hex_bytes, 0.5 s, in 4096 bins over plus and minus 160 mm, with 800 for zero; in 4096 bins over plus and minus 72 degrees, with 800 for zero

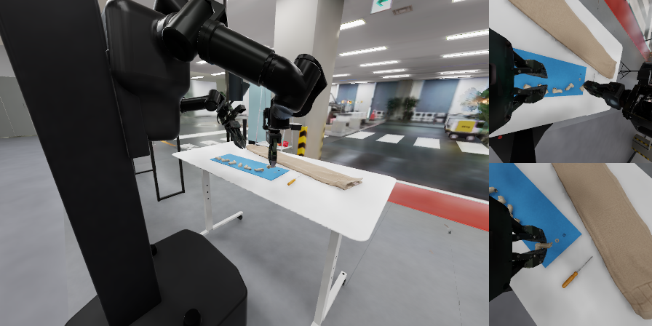R 136 307 848, 1 100 5, 9 5 -99, 15. L -10 258 1005, 43 77 -47, -62 -13 -77, 19. Camera 361, 0 33 94, 100 0 0

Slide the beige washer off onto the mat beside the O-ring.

7DE7E590D8027F97F0FFF80780B804800800800CA3
